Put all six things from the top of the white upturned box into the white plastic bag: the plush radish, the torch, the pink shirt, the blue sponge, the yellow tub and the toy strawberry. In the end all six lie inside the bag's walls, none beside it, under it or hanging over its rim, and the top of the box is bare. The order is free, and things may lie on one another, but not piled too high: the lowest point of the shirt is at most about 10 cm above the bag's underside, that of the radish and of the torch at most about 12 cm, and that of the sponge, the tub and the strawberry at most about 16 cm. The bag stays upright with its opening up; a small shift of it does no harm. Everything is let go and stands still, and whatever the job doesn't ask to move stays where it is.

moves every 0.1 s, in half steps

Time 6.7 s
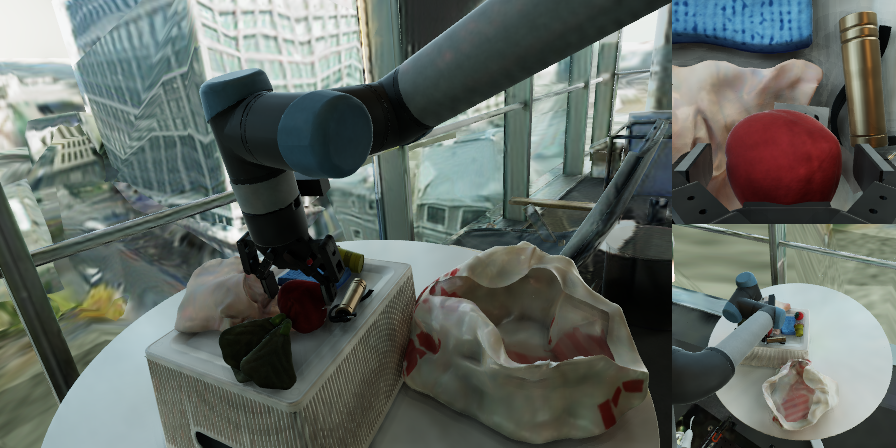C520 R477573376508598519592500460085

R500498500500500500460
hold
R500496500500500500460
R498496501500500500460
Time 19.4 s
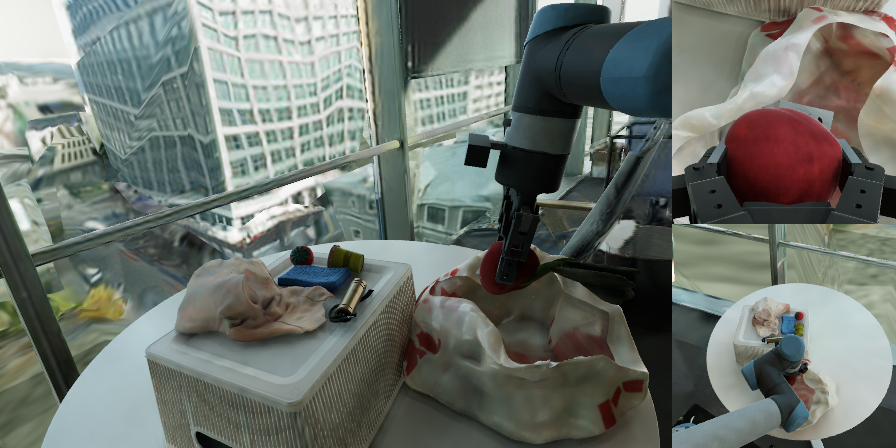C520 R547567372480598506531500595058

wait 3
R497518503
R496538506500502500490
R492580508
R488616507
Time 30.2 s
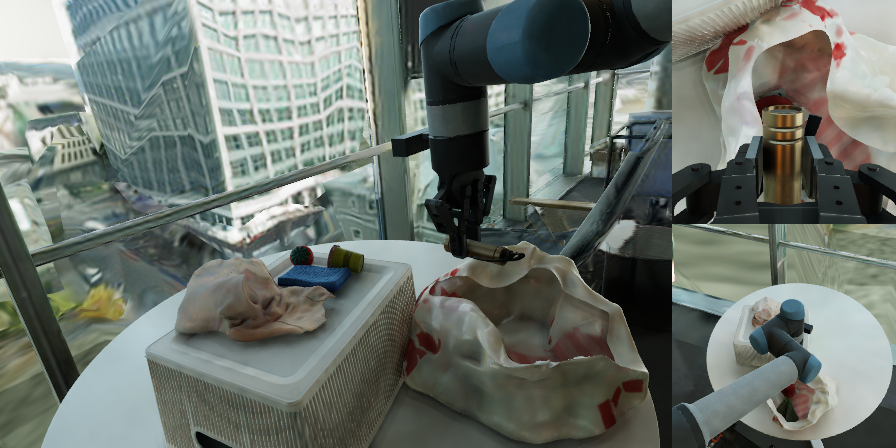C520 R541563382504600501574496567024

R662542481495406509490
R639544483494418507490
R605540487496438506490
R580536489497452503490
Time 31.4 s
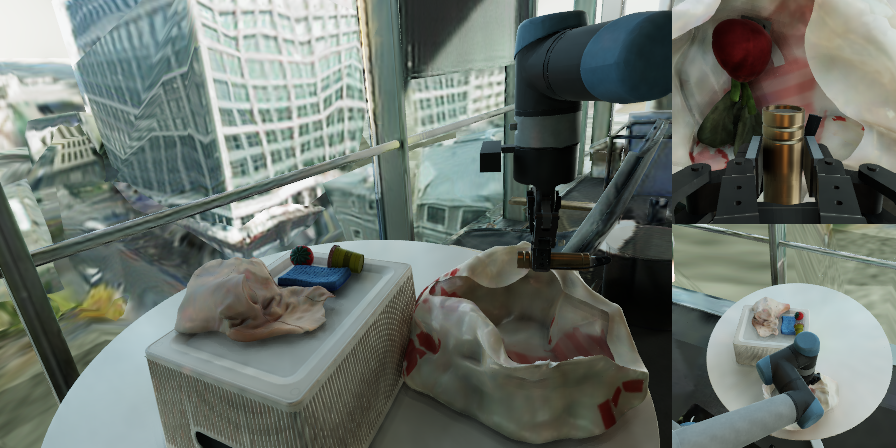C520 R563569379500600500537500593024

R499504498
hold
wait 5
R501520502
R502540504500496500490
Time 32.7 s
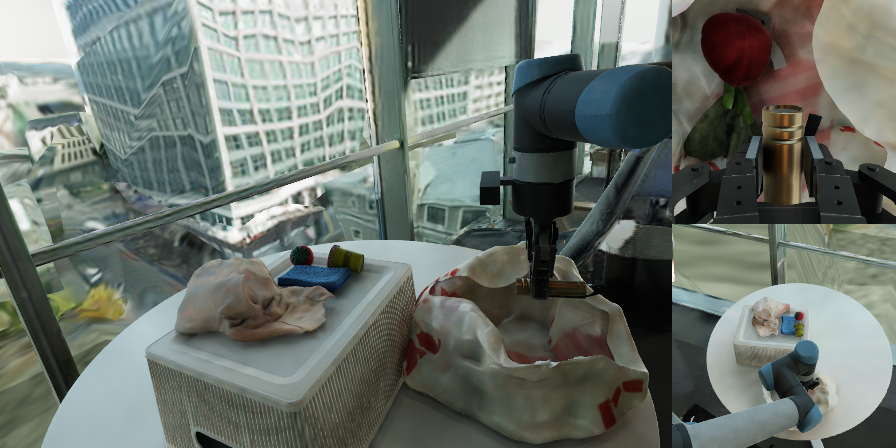C520 R563583379500600499536501593024

R504662498
R504652498
R504634498
R504620498
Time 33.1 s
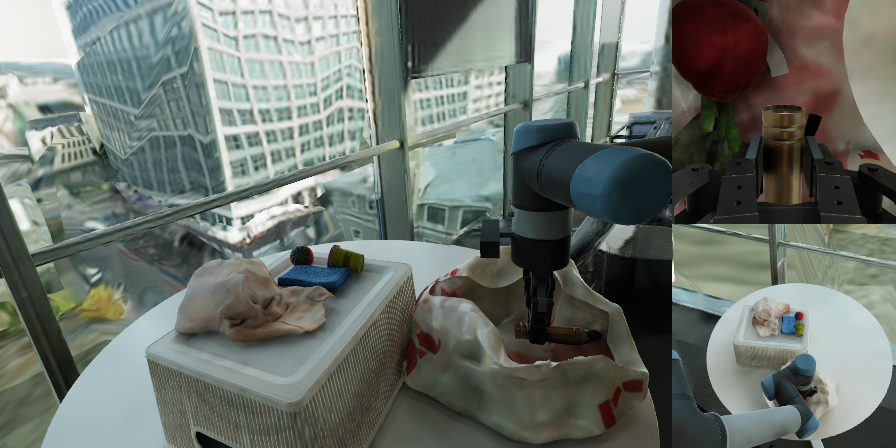C520 R563601379500600499535501594024

R502596499
R502578499
R502552499
R502532499
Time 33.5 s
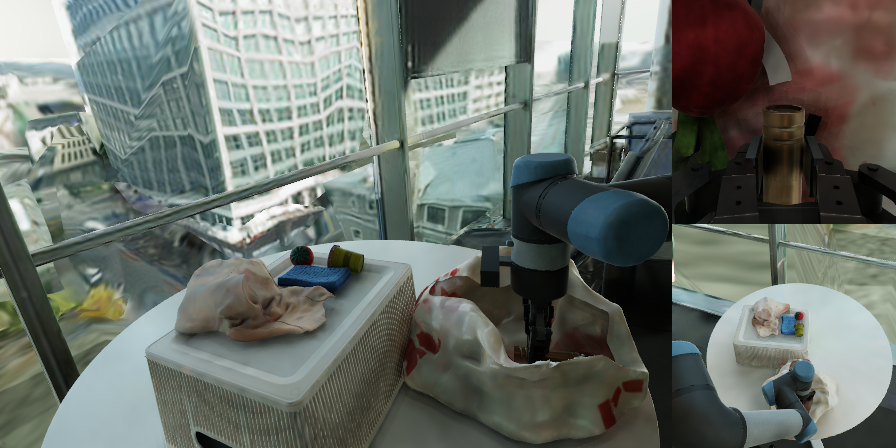C520 R563611379500600499535501594024

R502518499
R502508499
R502504499
hold
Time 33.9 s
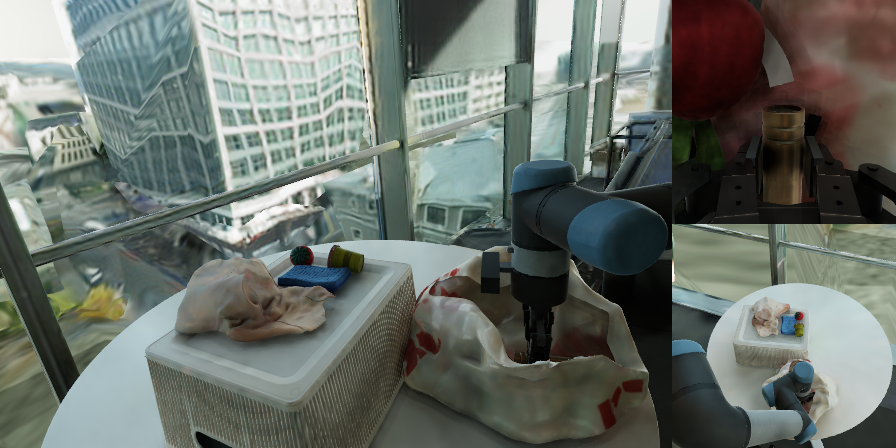C520 R563613379500600499535501594024

hold
hold
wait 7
R501496502503500501520
R501494502503500501520
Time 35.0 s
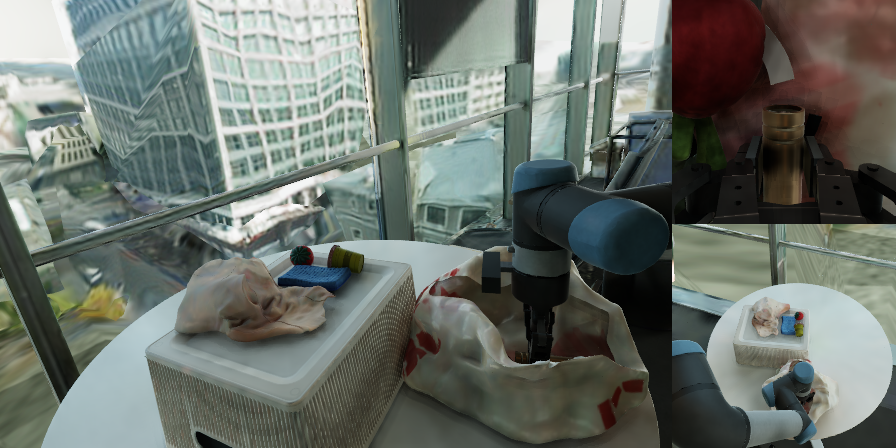C520 R563613379500600499535501594024

R501496502500500500520
R500498500500500500520
R499500498500500500516
hold
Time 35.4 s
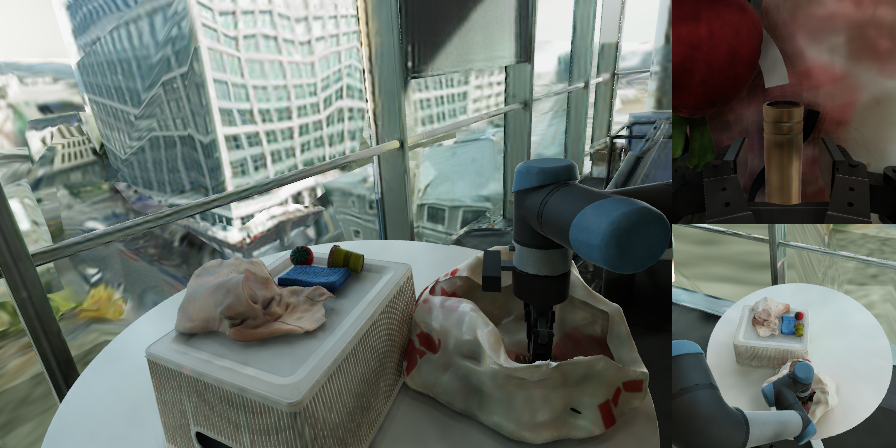C520 R563612379500600499535500594044

hold
R500478500500500500533
R500456500500500500533
R500410500500500500533
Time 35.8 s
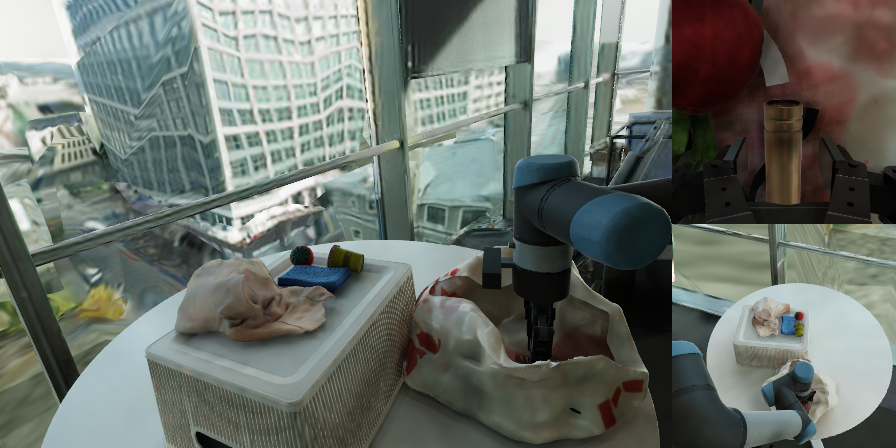C520 R563610379500600500535500594050

R498368501500500500533
R499328503500518500520
R498300501500534500505
R493290503500560500500
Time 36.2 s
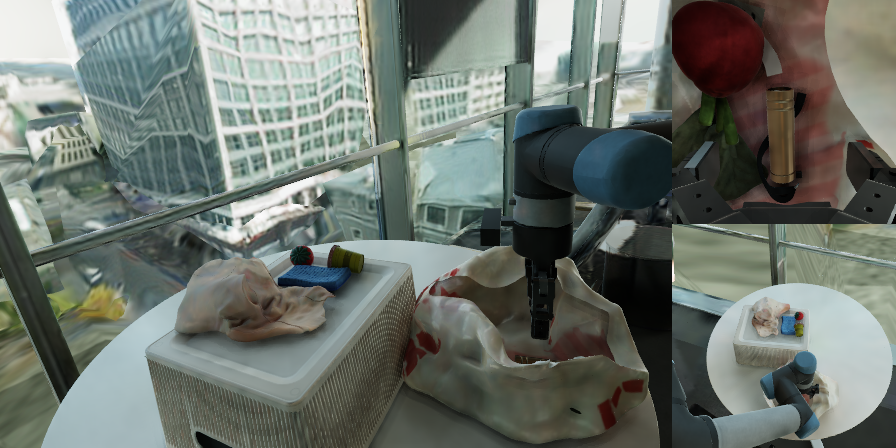C520 R563595379500600499538500592077

R485288506500582500500
R449316522500598500500
R412342538500610500500
R368388558500612500500
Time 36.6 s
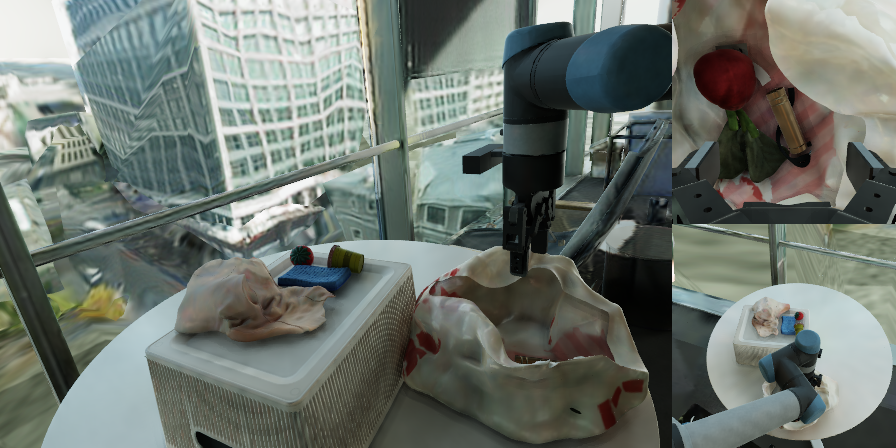C520 R558569382500600500572500570077

R333424573500610500500
R310456585500608500500
R297476591500606500500
R290488594500606500500
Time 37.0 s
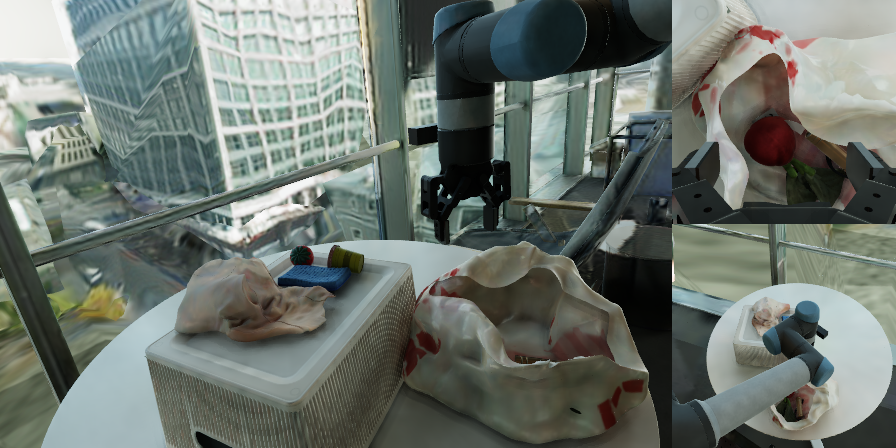C520 R538562392500600500595500531077

R286494594500606500500
R291500591500604500500
R298504588500600500500
R322512578500588500500
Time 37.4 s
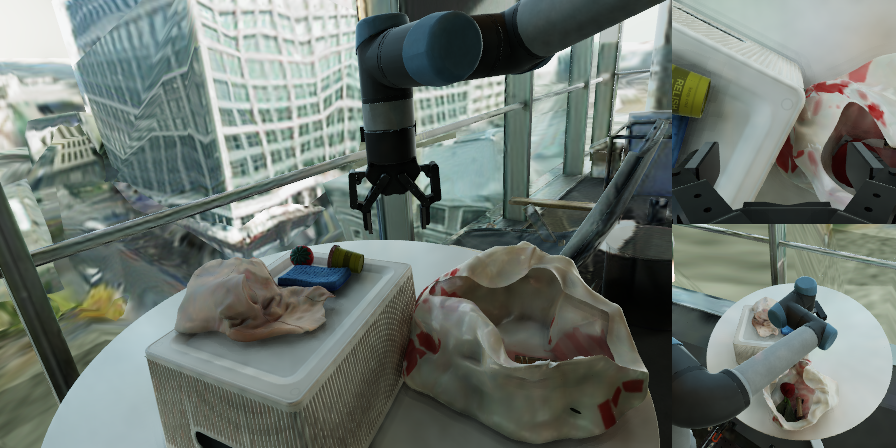C520 R516561402500600500600500493077

R344520568498578501500
R380522550497560499500
R408524538497546499500
R441520524497530499500
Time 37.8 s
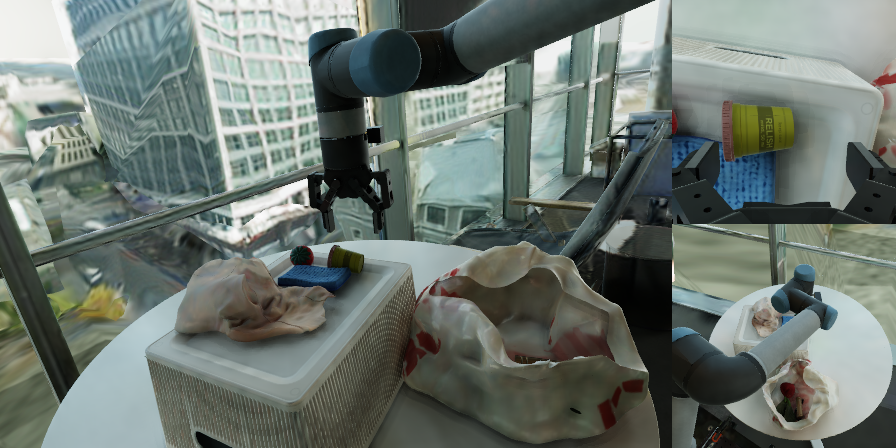C520 R497562410500600500592500461077

R463516514499518498500
R479512507500510500500
R488508503
R495508502
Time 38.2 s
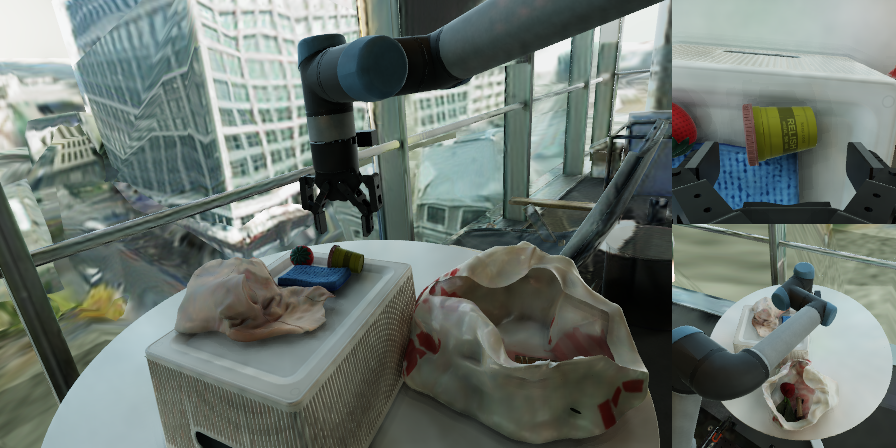C520 R494563411500600500590500456077

R496506502
R498506501
R498504501
hold
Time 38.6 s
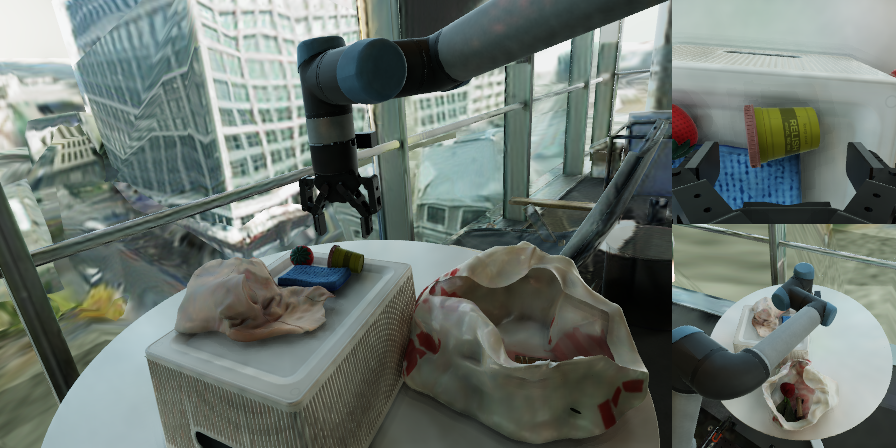C520 R494564411500600500589500455077

hold
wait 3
R502516499500494500500
R502532499500488500500
R502554499500484500500
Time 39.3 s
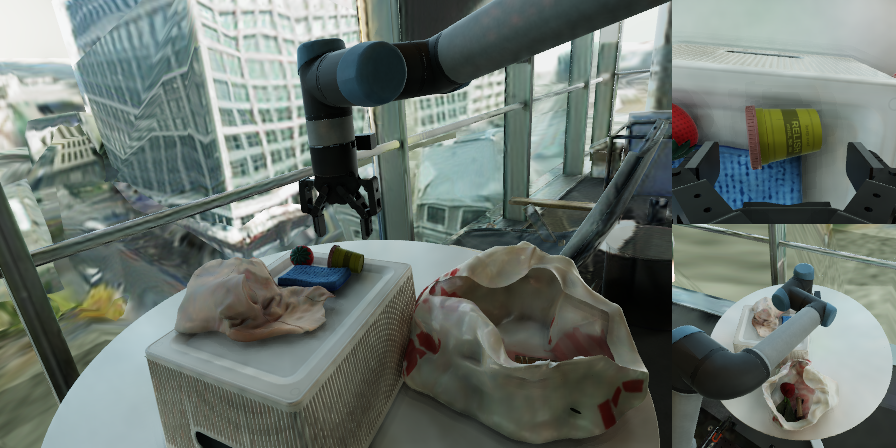C520 R494565412500600500590500456077

R504572498499480498500
R504570498499480498500
R505564498499482498500
R505546496499488498500
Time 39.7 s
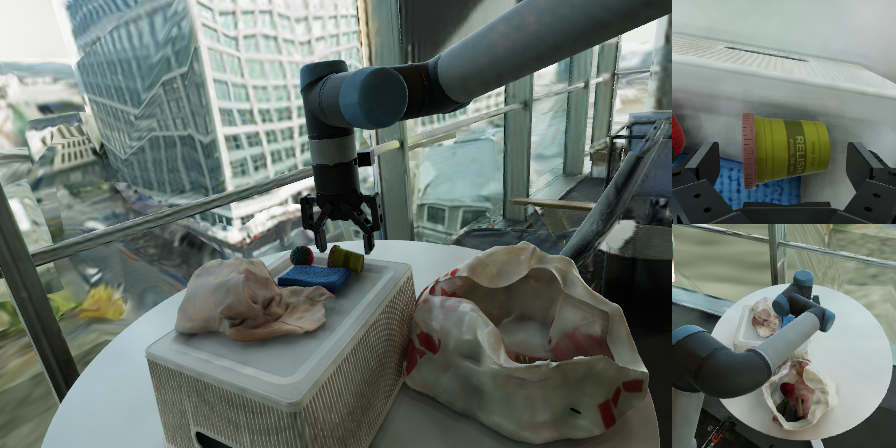C520 R494573412500600500593500465077

R505532496498492501500
R503520497
R503512497
R504508498
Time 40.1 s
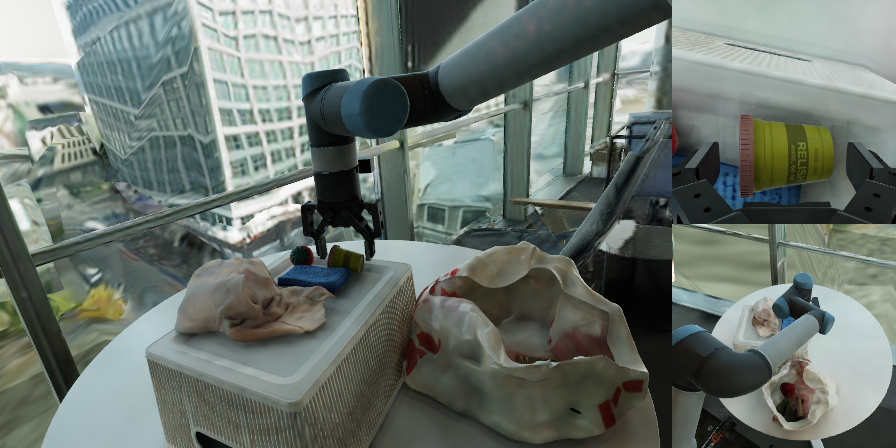C520 R494575411500600500594500467077

R504508498
R504506498
R504504498
hold
